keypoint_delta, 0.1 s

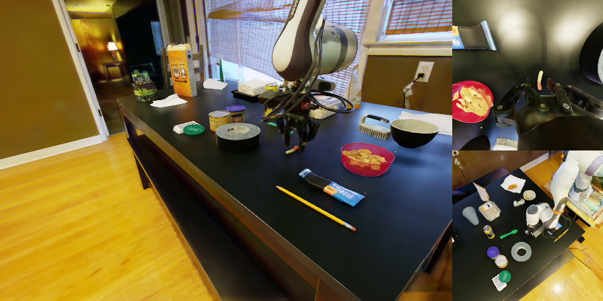R 190 308 607, 0 100 -1, -62 1 78, 49. Camera 330, -3 45 89, 100 7 0

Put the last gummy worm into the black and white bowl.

R498505504493501510507500495
